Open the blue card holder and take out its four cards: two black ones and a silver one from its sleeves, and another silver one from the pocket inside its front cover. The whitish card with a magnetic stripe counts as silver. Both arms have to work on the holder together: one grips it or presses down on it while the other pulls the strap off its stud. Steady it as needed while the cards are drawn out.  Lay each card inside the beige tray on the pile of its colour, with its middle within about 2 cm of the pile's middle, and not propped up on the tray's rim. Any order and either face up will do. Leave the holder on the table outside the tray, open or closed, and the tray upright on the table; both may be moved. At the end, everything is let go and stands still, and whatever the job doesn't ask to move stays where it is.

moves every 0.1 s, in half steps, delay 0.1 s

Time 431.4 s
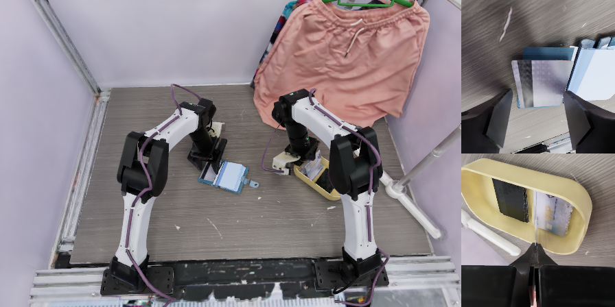C560 R565709361532590471431543559000 L479723361522597490592476468061

R503522490488500486500 L502498497500504493500
R503518490489500487500 L502500497500504493500
R504512488489500487500 L502500497500504493500
R504506488491500488500 L502500497500504493500
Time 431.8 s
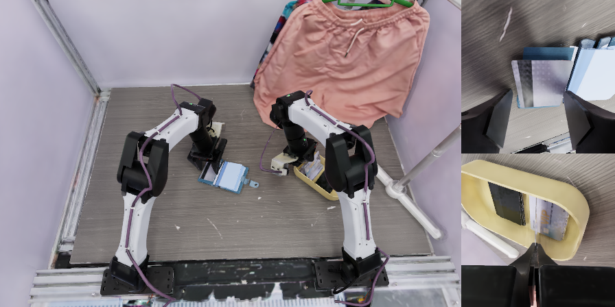C560 R565711361533589469432545558000 L479723361522597490592476468061

R504504488492500491500 L502498497500504493500
R503504485490500490500 L502498497500504493500
R506504485490500490500 L502498497500504493500
R506504485490500490500 L501498498500504493500
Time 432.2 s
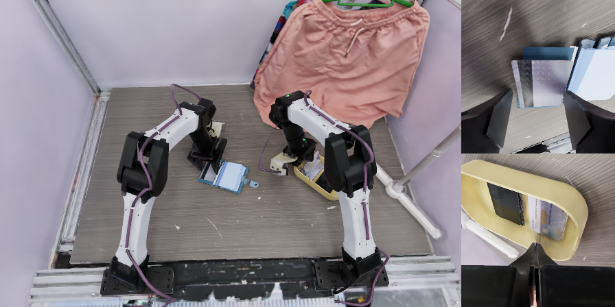C560 R565712361534589469433546558000 L479723361522597490592476468061

R507500483492500491500 L502500497500504493500
R507494483492500494500 L502500497500504493500
R507492483492500497500 L502498497500504493500
R507492483492500497500 L502500497500504493500
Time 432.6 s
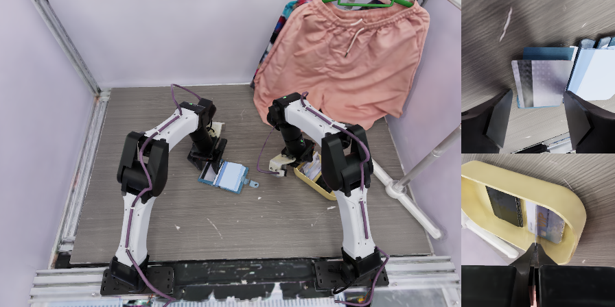C560 R565713361536588469434548558000 L479723361522597490592476468061

R507492483492500497500 L502500497500504493500
R507492483492500497500 L502500497500504493500
R507492483492500497500 L502500497500504493500
R507492483492500497514 L502500497500504493500
R507492483492500497514 L502500497500504493500
R507492483492500497513 L502498497500504493500
R507492483492500497500 L502498497500504493500
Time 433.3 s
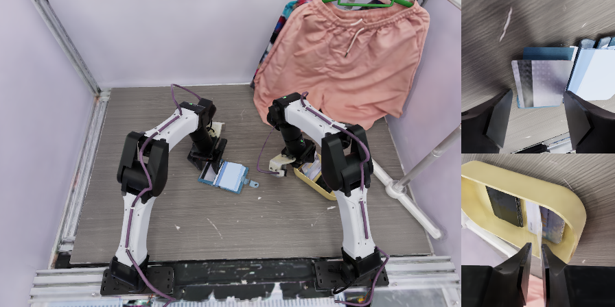C560 R565713361536588469434548558014 L479723361522597490592476468061

R507492483492500497500 L502498497500504493500
R507492483492500497500 L502500497500504493500
R506492485492500497500 L502498497500504493500
R503482490492500497500 L502500497500504493500
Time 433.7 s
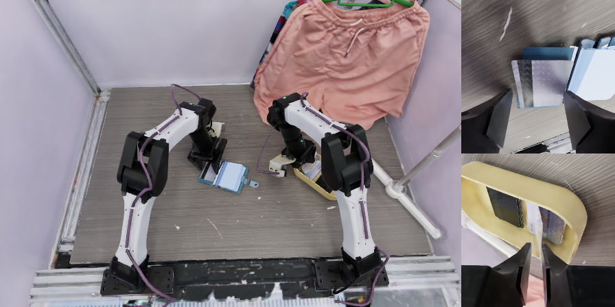C560 R565713361536588469434548558014 L479723361522597490592476468061

R499472494492500497500 L502498497500504493500
R496468495498498499500 L502500497500504493500
R498470493 L502498497500504493500
R500472490 L502500497500504493500
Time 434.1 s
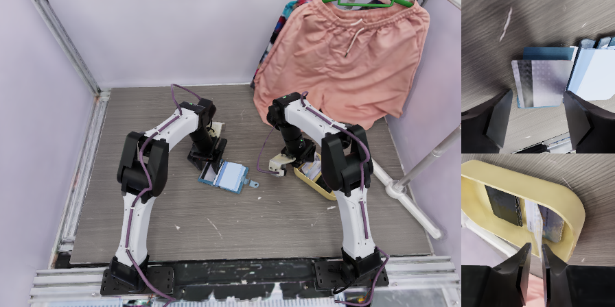C560 R564713362536588470434547558014 L479723361522597490592476468061

R504472488 L502500497500504493500
R504472488 L502500497500504493500
R504472488 L502500497500504493500
R505474486494500498500 L502500497500504493500
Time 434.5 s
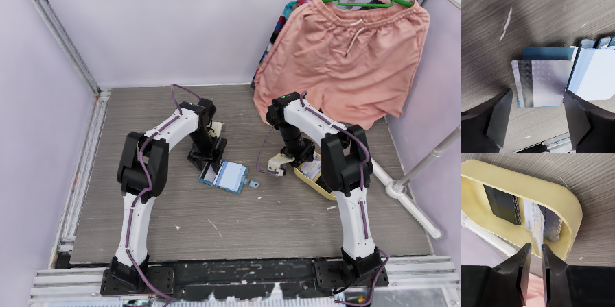C560 R563712362536589471433546558014 L479723361522597490592476468061

R507478483492500497500 L502498497500504493500
R511480478491500496500 L502498497500504493500
R511482475489500495500 L501500498500504493500
R511484475489500495500 L502500497500504493500
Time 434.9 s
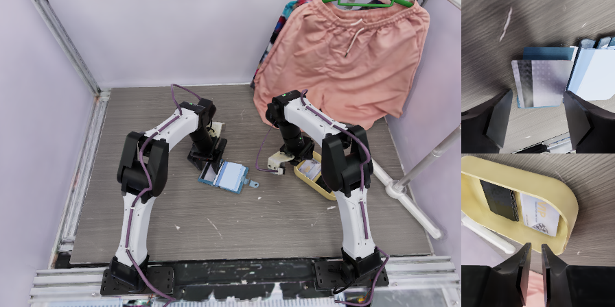C560 R563711363535590473433544559014 L479723361522597490592476468061

R511488475486500495500 L502498497500504493500
R512490474486500495500 L502498497500504493500
R512490474486500495500 L502500497500504493500
R512490474486500495500 L502500497500504493500
R505476469492498504512 L502500497500504493500
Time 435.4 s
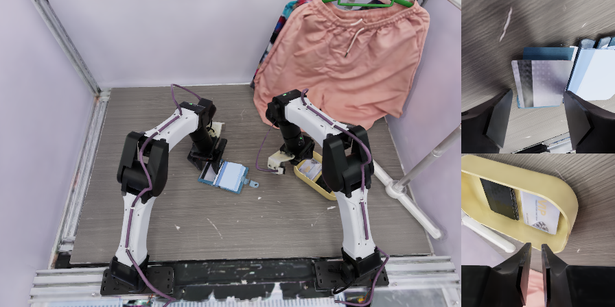C560 R563710364535590473433544560014 L479723361522597490592476468061

R498460466499498514512 L502498497500504493500
R490448460505496524509 L502498497500504493500
R483446463512496531500 L502500497500504493500
R474456471514494535500 L502498497500504493500
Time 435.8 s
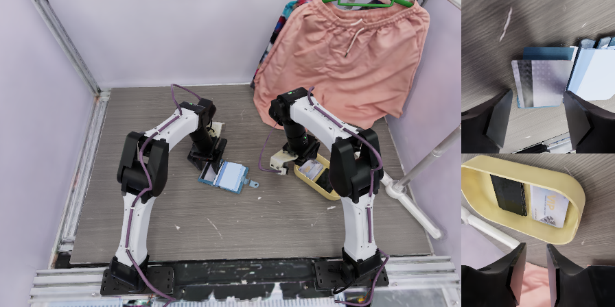C560 R563703360530593477431538561026 L479723361522597490592476468061

R466472482516494539500 L502500497500504493500
R449492492521492543500 L502500497500504493500
R433510500527490547500 L502500497500504493500
R416518513535488550500 L502500497500504493500
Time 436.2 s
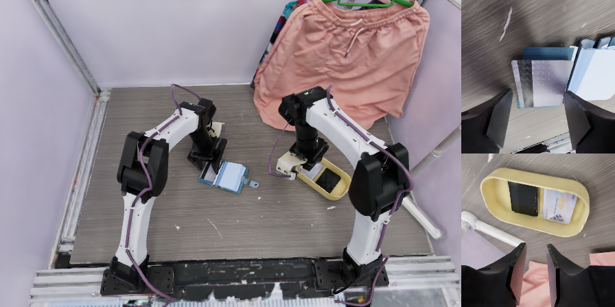C560 R563694351519596481426527561026 L479723361522597490592476468061

R400520531545486558500 L502500497500504493500
R391518544549488561500 L502500497500504493500
R389514550553488563500 L502500497500504493500
R387510553553488563500 L502498497500504493500
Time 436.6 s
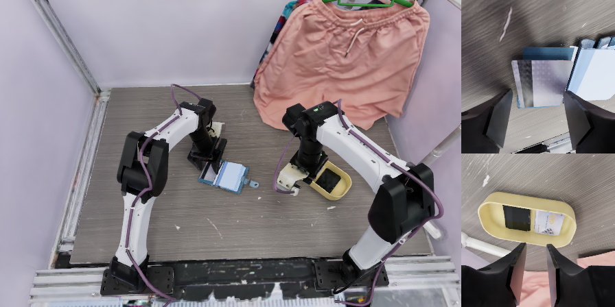C560 R556694344504599490420509560026 L479723361522597490592476468061

R384504554554488565500 L502500497500504493500
R381498554554488565500 L502498497500504493500
R380492556556490566500 L502498497500504493500
R368502562550490564500 L502500497500504493500
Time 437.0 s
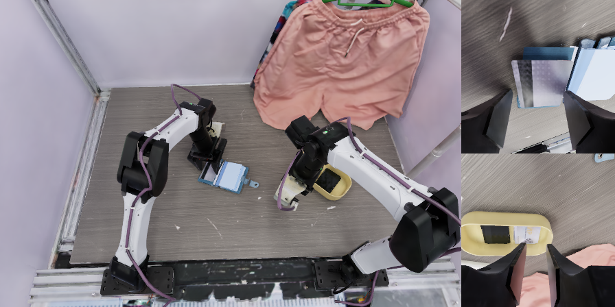C560 R548695340485599503418485555026 L479723361522597490592476468061

R357512566545490560500 L502500497500504493500
R359514570540490554500 L502498497500504493500
R356518568537490554500 L502500497500504493500
R354516567536490556500 L502500497500504493500
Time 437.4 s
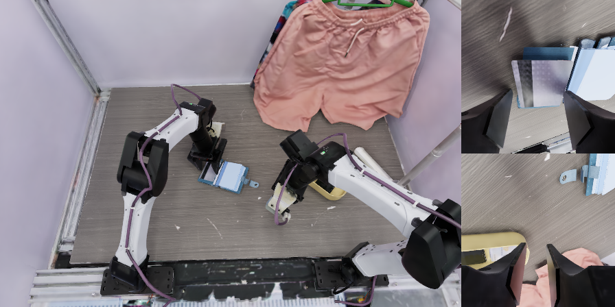C560 R537699339469594512418468548026 L479723361522597490592476468061

R362516563533492554500 L502498497500504493500
R357516559533490554500 L502498497500504493500
R354512557534490555500 L502498497500504493500
R358506555533490554500 L502500497500504493500
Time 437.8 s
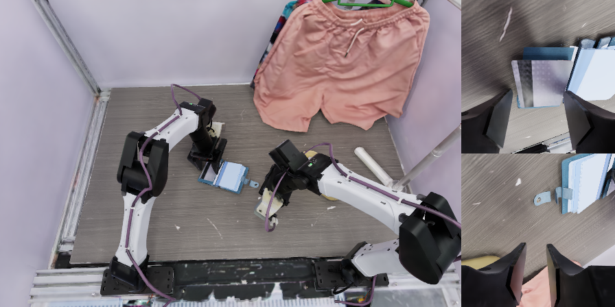C560 R526705340458590516420456542026 L479723361522597490592476468061

R358506552533490556500 L502500497500504493500
R359498553532490558500 L502500497500504493500
R363496548532490558500 L502498497500504493500
R384482547528492550500 L502498497500504493500
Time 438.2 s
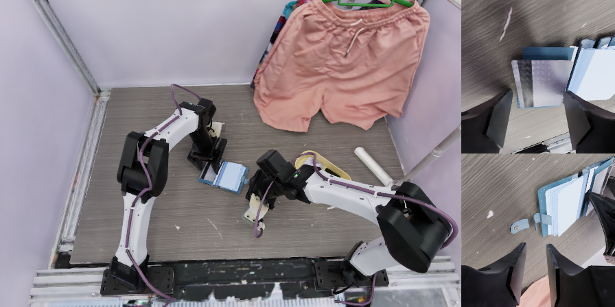C560 R514712341449584518424446535026 L479723361522597490592476468061

R394476544528492550500 L502500497500504493500
R402470540527494547500 L502500497500504493500
R405476535526492546500 L502500497500504493500
R412480529521492543500 L502500497500504493500
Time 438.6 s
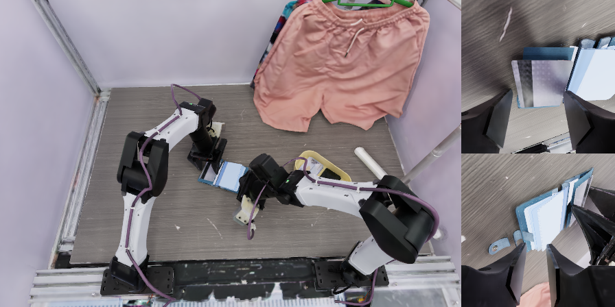C560 R506714342441578521428438531026 L479723361522597490592476468061

R420476531520494540500 L502498497500504493500
R423472530520494540500 L502500497500504493500
R426470527520494540500 L502498497500504493500
R428472527519494539500 L502500497500504493500
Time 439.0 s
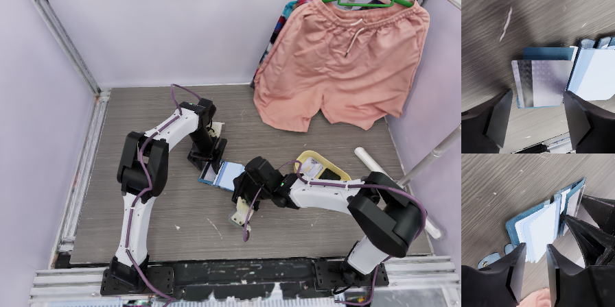C560 R501716343438575521430434528026 L479723361522597490592476468061

R429474525519494539500 L502498497500504493500
R435472524518494536500 L502500497500504493500
R441470523517494535500 L502500497500504493500
R447466521518494533500 L502500497500504493500
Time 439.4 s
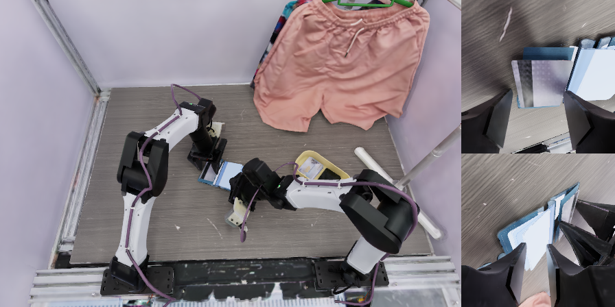C560 R499717343435573522432432527026 L479723361522597490592476468061

R451466523516496532500 L502498497500504493500
R452468522516496532500 L502498497500504493500
R452468522515496531500 L502500497500504493500
R453466523516496529500 L502498497500504493500
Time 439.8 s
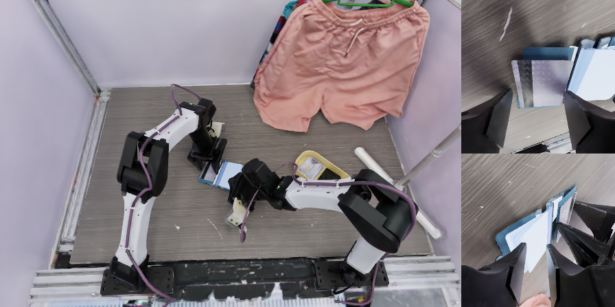C560 R498717343434572521433431526026 L479723361522597490592476468061

R455456524516496529500 L502500497500504493500
R462456524518498526500 L502500497500504493500
R468456524518500523500 L501500498500504493500
R469456525517500520500 L502498497500504493500
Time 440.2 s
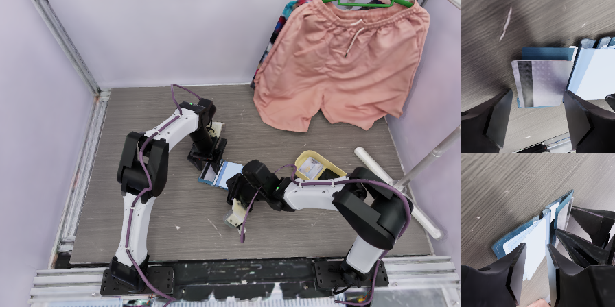C560 R496718343431569520435428525026 L479723361522597490592476468061

R472456524516500519500 L502500497500504493500
R475458524514500518500 L502498497500504493500
R480464520512500514500 L502500497500504493500
R485472517510502510500 L502500497499504494500
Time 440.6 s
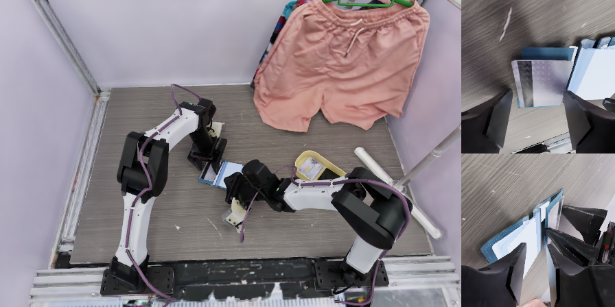C560 R494716344427565522439424522026 L479723361522597490592476468061

R491480513507502508500 L502498497500504493500
R494486508505502504500 L502498497500504493500
R498492506 L501498498500504493500
R499496504 L502500497500504493500
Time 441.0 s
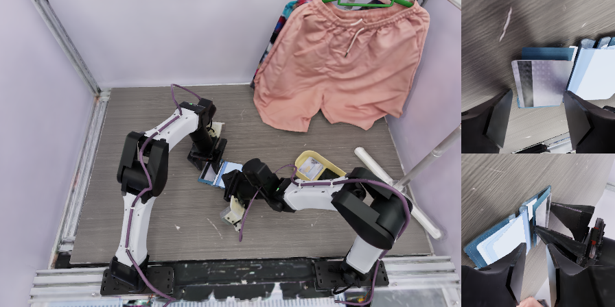C560 R492713345425561524442421520026 L479723361522597490592476468061

R500496503 L502500497499504494500
R500496503 L502500497499504494500
R500496503 L502500497500504493500
R500496503 L501498498500504493500
R500496503 L502498497500504493500
L502498497500504493500
L502498497500504493500
